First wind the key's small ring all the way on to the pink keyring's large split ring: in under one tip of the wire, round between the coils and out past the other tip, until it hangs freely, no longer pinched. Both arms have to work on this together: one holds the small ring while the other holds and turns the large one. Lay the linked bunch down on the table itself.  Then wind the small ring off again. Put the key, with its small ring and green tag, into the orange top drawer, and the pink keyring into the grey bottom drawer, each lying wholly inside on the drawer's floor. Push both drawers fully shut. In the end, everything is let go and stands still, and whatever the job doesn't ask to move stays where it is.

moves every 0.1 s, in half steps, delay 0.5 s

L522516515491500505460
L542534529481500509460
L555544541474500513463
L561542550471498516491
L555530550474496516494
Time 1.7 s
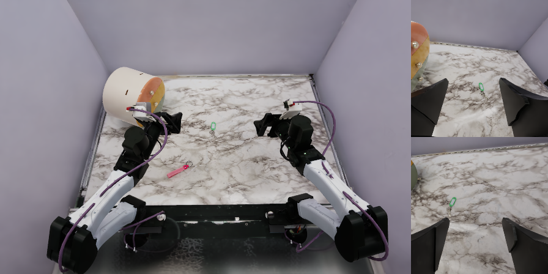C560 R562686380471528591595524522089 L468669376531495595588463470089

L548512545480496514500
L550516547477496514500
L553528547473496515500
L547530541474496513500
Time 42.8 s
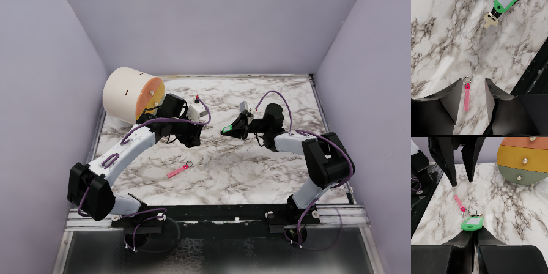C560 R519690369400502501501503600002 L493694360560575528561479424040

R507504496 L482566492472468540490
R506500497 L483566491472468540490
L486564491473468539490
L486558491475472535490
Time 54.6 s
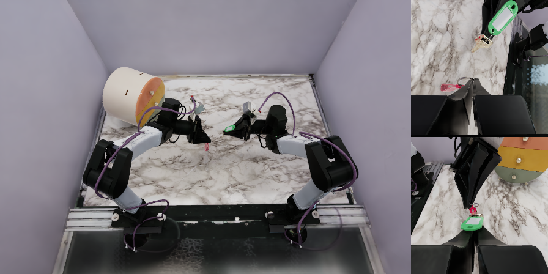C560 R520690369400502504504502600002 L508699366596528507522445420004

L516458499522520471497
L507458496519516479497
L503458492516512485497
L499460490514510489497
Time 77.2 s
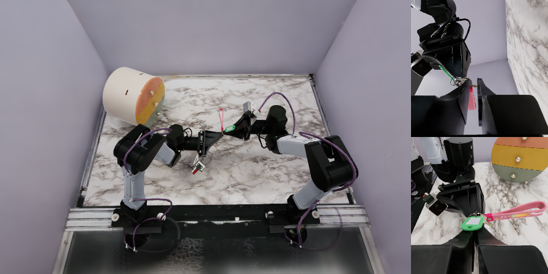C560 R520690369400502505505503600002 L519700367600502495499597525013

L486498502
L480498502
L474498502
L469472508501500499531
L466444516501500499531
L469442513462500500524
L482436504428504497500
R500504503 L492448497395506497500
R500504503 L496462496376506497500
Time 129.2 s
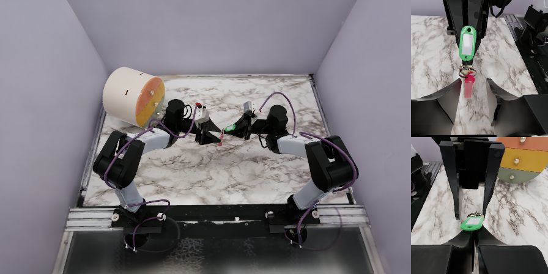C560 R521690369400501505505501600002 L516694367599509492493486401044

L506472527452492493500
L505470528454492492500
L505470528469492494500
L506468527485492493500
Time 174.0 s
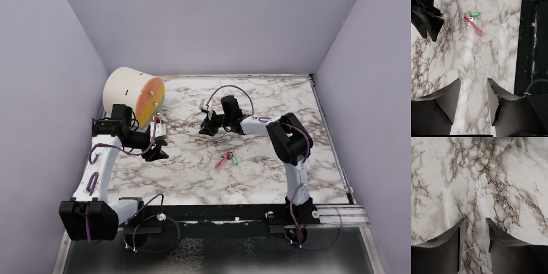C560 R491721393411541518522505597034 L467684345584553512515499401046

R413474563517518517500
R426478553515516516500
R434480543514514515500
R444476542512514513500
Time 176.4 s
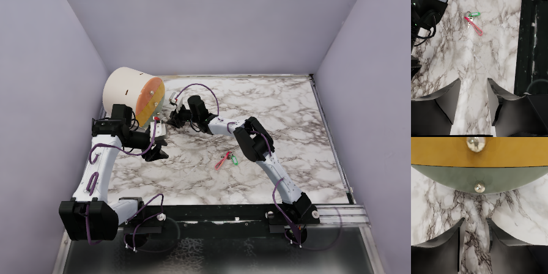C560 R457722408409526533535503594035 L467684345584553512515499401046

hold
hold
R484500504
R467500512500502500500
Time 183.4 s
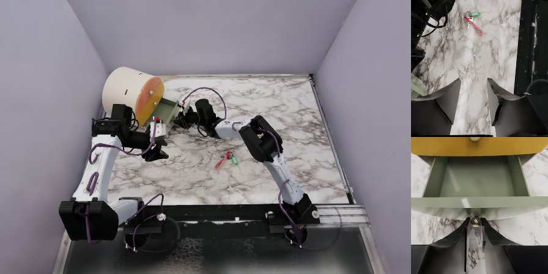C560 R467721404411526538539501592019 L467684345584553512515499401046

R519494493
R516494493
R510494496
R504494499
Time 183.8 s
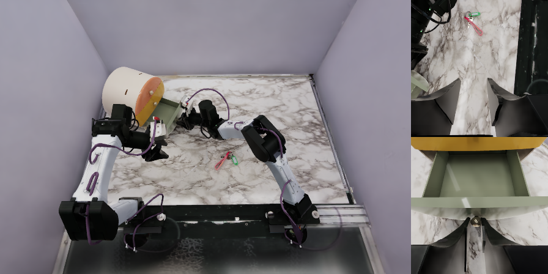C560 R469721403411526538539501592019 L467684345584553512515499401046

R501494501
R501494501
R500494500
R500492500
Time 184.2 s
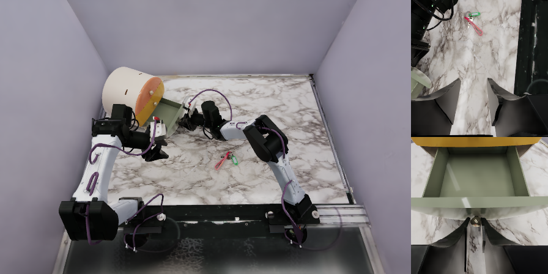C560 R472721402411526538539501592019 L467684345584553512515499401046

R500494500
R500494500
R499494499
R497494500
R497494500
R497494500
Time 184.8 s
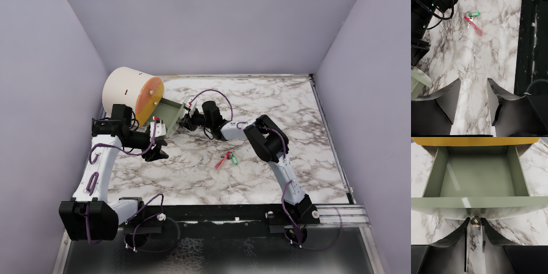C560 R472721402411525537539501592019 L467684345584553512515499401046

R497494500
R497494500500498503519
R497494500501498501519
R497494500501500501517
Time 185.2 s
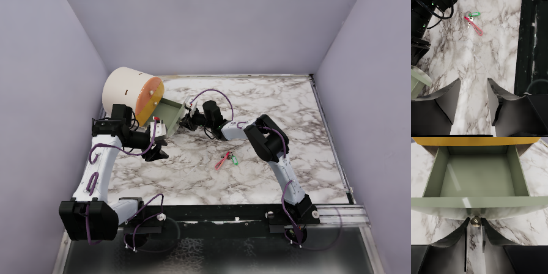C560 R472721402410525537538501592019 L467684345584553512515499401046

R500494506
R500496508
R500496508
R501496507
R501496507
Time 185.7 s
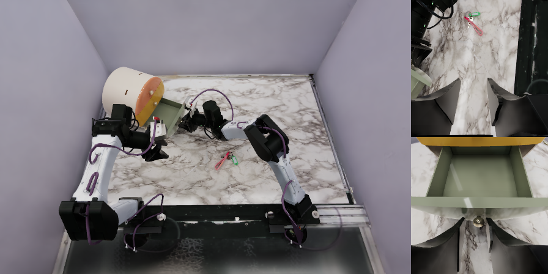C560 R472721401409525534536502593037 L467684345584553512515499401046

R500498506
R518498496
R537498487
R564492480496502504506 L523502501499488501494
R581476484493502510506 L547504503494476503494
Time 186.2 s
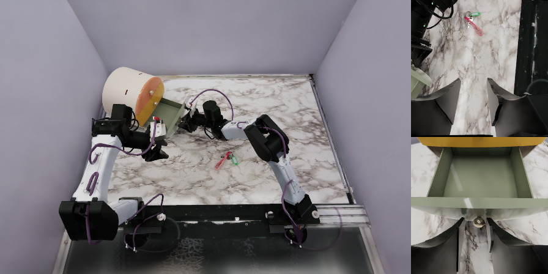C560 R472720401409524535536501593037 L467684345584553512515499401046

R578460492493502515505 L557504502494470503495
R577452491491500520500 L562506510491460503500
R574454482490498521500 L557510526490450504500
R569464474488496519500 L554516531489450503500
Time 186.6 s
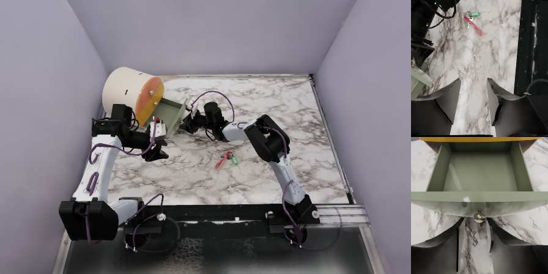C560 R476723399411527536538502593038 L467684345584553513516499401045

R571466474487496518500 L556516533491448503500
R574462477487494518500 L554512537494444503500
R571464476487494518500 L551510537496446501500
R576462475487494518500 L554510537497446500500
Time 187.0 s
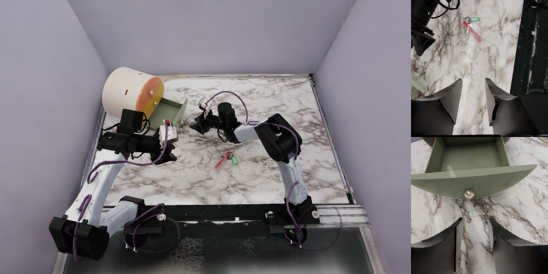C560 R490719399411523540542508590043 L477684342581555520525498403040

R576464472484494518500 L550514541497442500500
R572470471484494518500 L548518539499444501500
R574468471484494518500 L550518535499446501500
R576468472483494517500 L550516538500446500500
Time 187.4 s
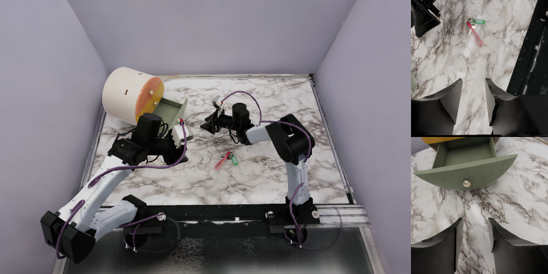C560 R502714398411519541544516589043 L487686342575560529540494409040

R574470471483492517500 L550510538501446499500
R576466472484492515500 L553502538504446496500
R576468469483492517500 L557490540507446493500
R576474467481492515500 L558484538510448490500
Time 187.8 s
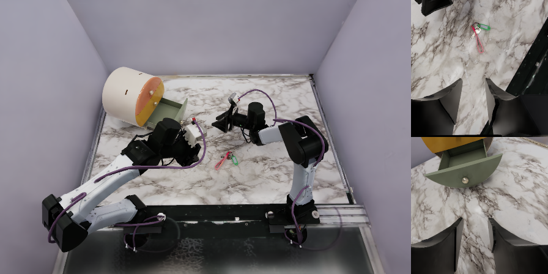C560 R515709396410513542544524586043 L495690343566564540557493418040

R577472468478492515500 L558486538510448490500
R577472468478492515500 L554492537509450492500
R577472468478490515500 L554496537509450492500
R576474467478490515500 L551498534507450493500
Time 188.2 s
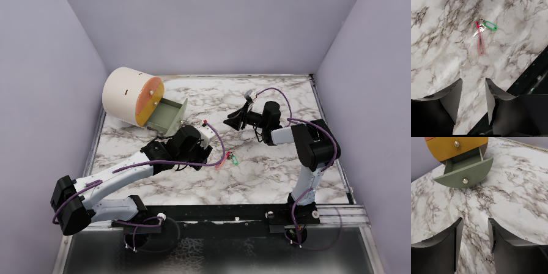C560 R528703395410509543544532584043 L501696344553570548571493430040

R576476467476490515500 L550502530507450493500
R576476467476490515500 L547504527506452494500
R550486469478490512500 L529500522506462494500
R522496474483490508500 L532510522504456499500
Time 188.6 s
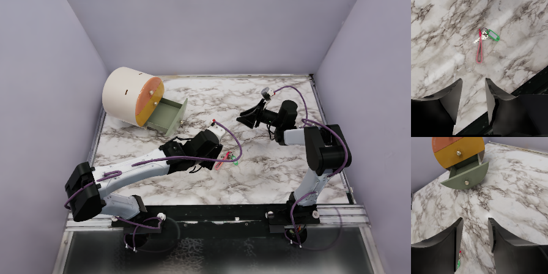C560 R542697394411504545543539582043 L509699346542571556583494445040

R498506477486488505500 L536518524503450500500
R493510481487490504500 L552530525503442503500
R493510484489492503500 L552546523501438504500
R493510487491494503500 L540552522501436507500
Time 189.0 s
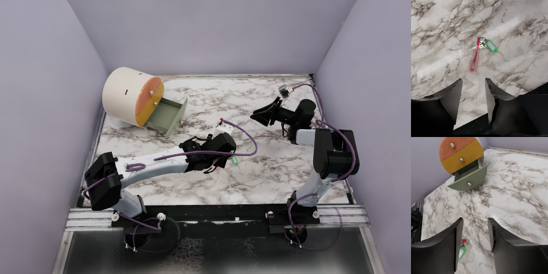C560 R555691393411501546541546579043 L517702349532572562591494460040

R495510489491494503500 L535548522503436506500
R497510491493496501500 L526544522504438507500
R499510496 L518540519506444506500
R499508499 L508534514505452509500
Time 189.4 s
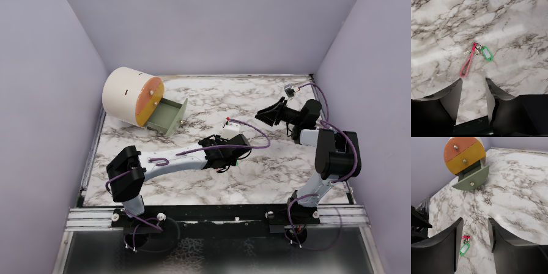C560 R556690391410501544539549578043 L526707351518575564598494480040

R500508500 L495518510508466509500
R500508500 L494512508508472509500
R499508501 L494508508511476509500
R500506503 L498508510511480509500
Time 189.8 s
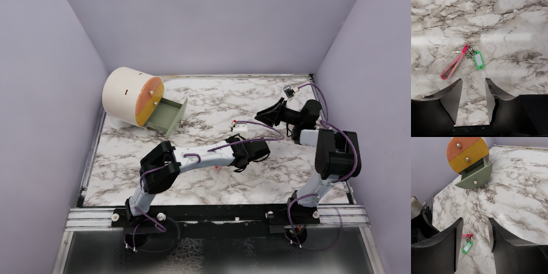C560 R556691390409501542536550578043 L534716354499578562600496507040

R500504503 L498514510511482509500
R500504503 L494514508510484510500
R500502503 L495512510510484510500
L498510510510486510500
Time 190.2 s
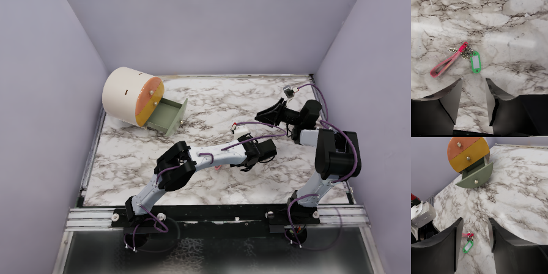C560 R556691390409501541536551578043 L536720354489580560598497521040

L495508510510488510500
L490504507510492510500
L487500507510494510500
L487496507510496507500
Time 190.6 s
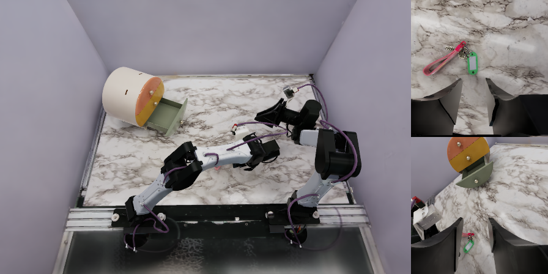C560 R556691390409501541536552577043 L537723355484580558596498529040

L491494508511498506500
L491496508510498507500
L490496507510498507500
L493498504508500506500
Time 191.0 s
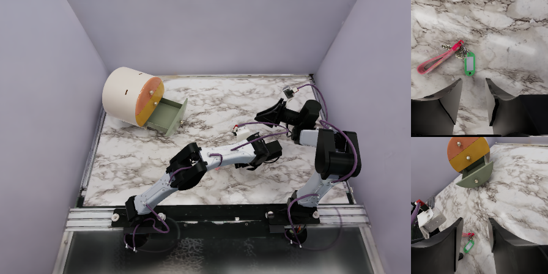C560 R556691390409501541536552577043 L538725355481580557594499533040

L497498503507500504500
hold
hold
hold
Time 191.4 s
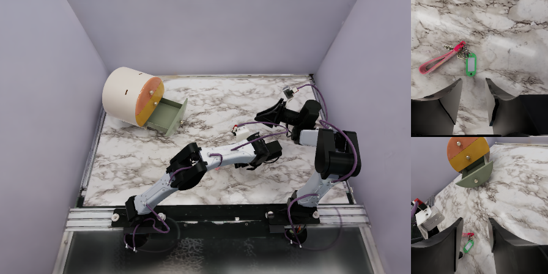C560 R556692390409502541536552577043 L537724356479579558594500534040

hold
hold
hold
hold
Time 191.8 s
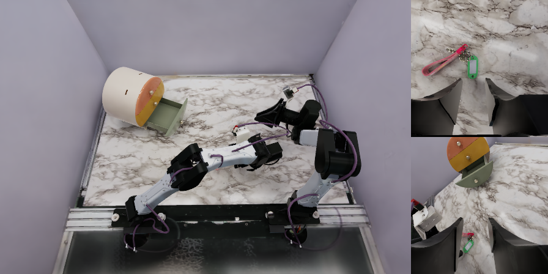C560 R556692390409502541536552578043 L537724356477576561594501534040

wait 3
L496516507497504506493
L491530514494508511493
L490540518493510515494
L491542520493512515500
L492534524495510513500
L495518521496508507500
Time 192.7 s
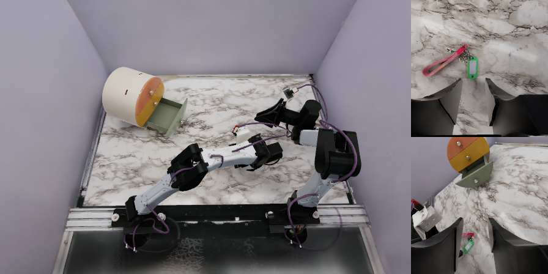C560 R556692390409502541536552578043 L537724356477576561594501534039

L500510517497506503500
L502510514
L501514513
L501518513
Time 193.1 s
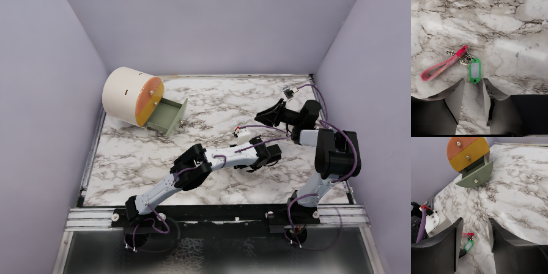C560 R556692390409502541536552578043 L535731357473576559595510530033

L497522511
L494526511
L491524508
L489524505
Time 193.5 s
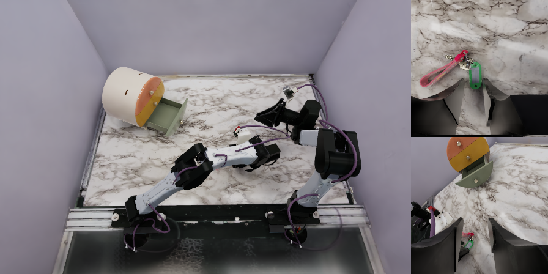C560 R556692390409502541536552578043 L535732358474576559595511529033

L487520504
L486518505
L484518504
L486518505
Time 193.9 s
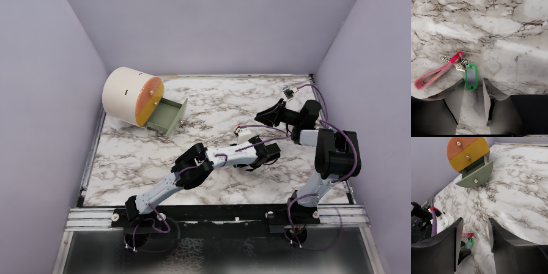C560 R556692390409501541536552578043 L536733359475576560595509528033

L487514504
L494506503
L497504500
L496504498
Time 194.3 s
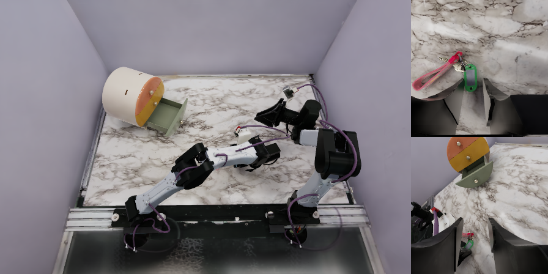C560 R556691390409501541536552578043 L536733359475576560595509528033

L496504498
L496504498
L496504498
L497504497
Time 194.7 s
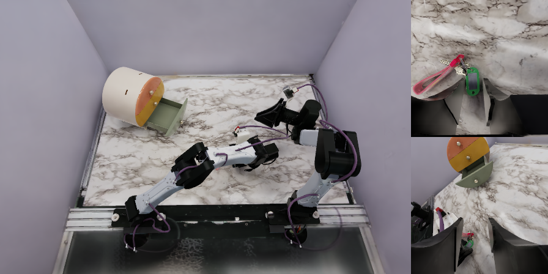C560 R556691390409501541536552578043 L535735360474576559595511528033

L496504498
L496504498
L496504498
L497504497
L496506498
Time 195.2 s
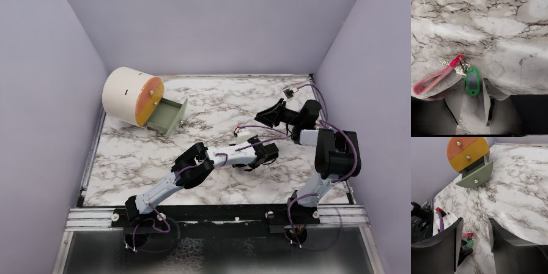C560 R556691390409501541536552578043 L535735360474576560596511527033

L494508497
L494508497499498501493
L494508497499498501493
L494508497499498501495
L492508497
L492508497
L492508497
L492508497498498504495
L492508497498498504495
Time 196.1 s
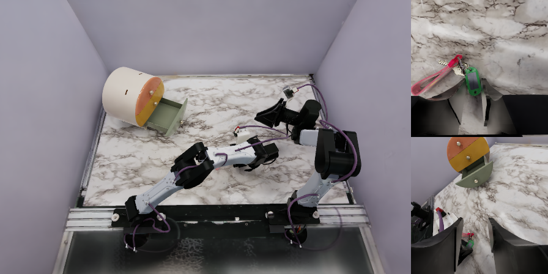C560 R556691390409501541536552578043 L536735360475576560596509527026

L490508495
L490506495
L490506495
L490506495
L490506495498500504492
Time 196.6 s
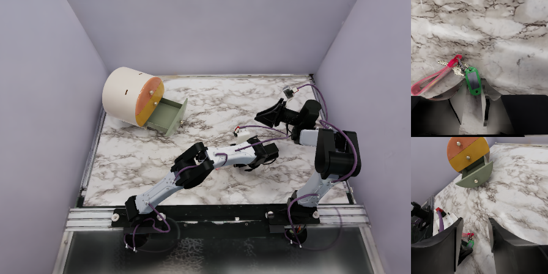C560 R556691390409501541536552578043 L536735360476576560596509527024

L490506495498500504492
L492506497498500504492
L493506496
L493506496
L493506496
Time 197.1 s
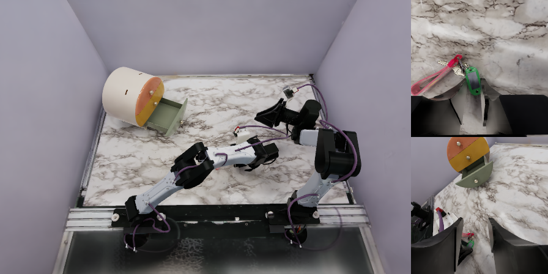C560 R556691390409501541536552578043 L536735360476576560596509528024

L493506496
L493506496
L493506496
L493506496
L493506496
L493506496
L493506496
L493506496
L493506496
L493506496
L493506496
L493506496
L493506496
L493506496
L493500496
L493496496
L493488496
L494482497
L499472496
L504464499
L507452502500516494490
L514440506500532489490
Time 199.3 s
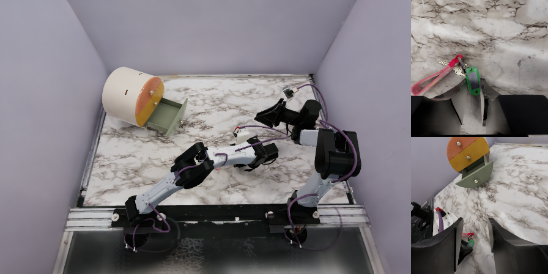C560 R556691390409501541536552578043 L535735360474576560595510528023

L518428508502546484490
L522418512502554482490
L541406519505558473490
L553396524508560468490
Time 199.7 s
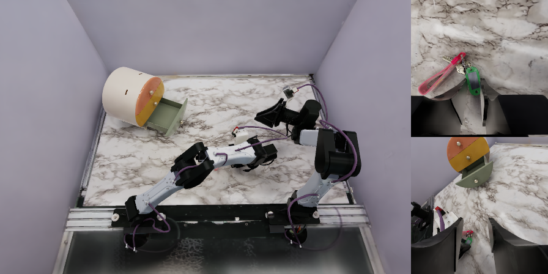C560 R556691390409501541536552578043 L531735359469575558595516528023

L562388527509562463490
L563386529511562462490
L562388527511562462490
L559390527509562463490
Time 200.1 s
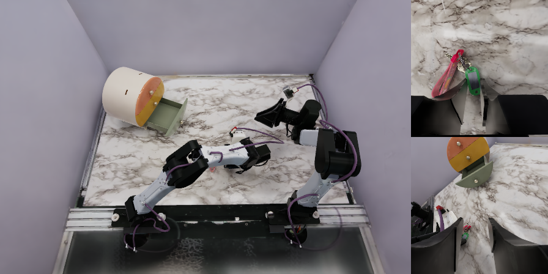C560 R556691390409501541536552578043 L523734357475577559596525508023

L559390527509564463490
L559388527511564462490
L556386527512566464490
L554384526512566464490
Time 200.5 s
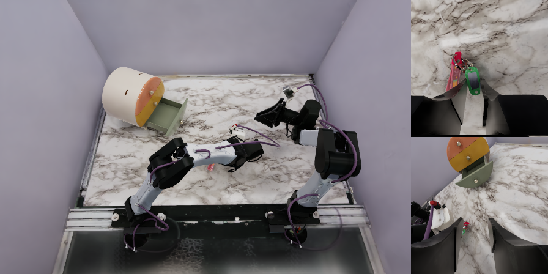C560 R556691390409501541536552578043 L522728358492580559596521483023

L554382526514566462490
L552382525514566462490
L549384525514566462490
L549382525514568462490
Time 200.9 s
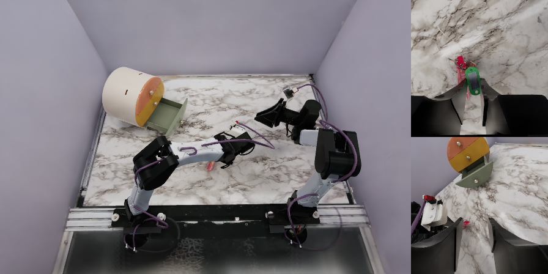C560 R556691390409501541536552578043 L519723359509583555590517459023

L546382525514568462490
L545382524514568462490
L540382522515568464490
L538380519515570464490
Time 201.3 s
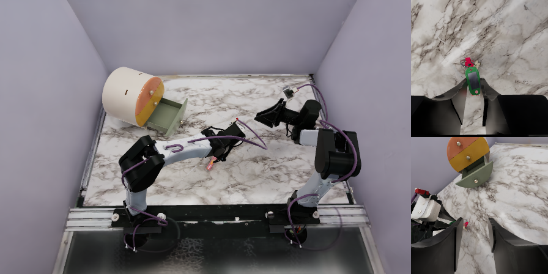C560 R556691390409501541536552578043 L517718361525585546577512438023

L536376521515570464490
L539368524517572462490
L540362528518570461490
L538364525519572462490
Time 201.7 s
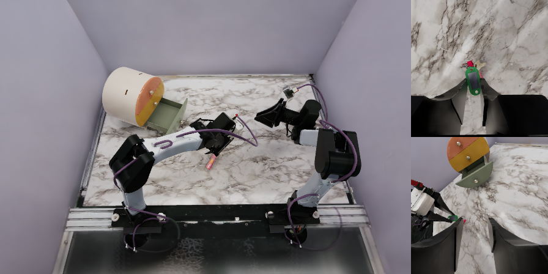C560 R556691390409501541536552578043 L515714363538586535561505421023

L532376522518572464490
L526388519515572466490
R478502485499496501500 L524400519512572469490
R453502470496492501500 L519406517512572472490
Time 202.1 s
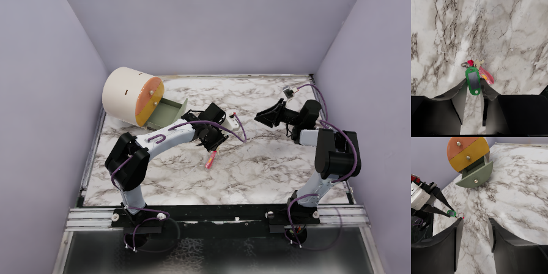C560 R556691390409501541536552578043 L511710365548586519539498408022

R435502457494490503500 L517406515512572472490
R428502447491490503500 L514406512511572471490
R432498446491492503500 L510408510511570471490
R433492450494494503500 L507410507508570471490
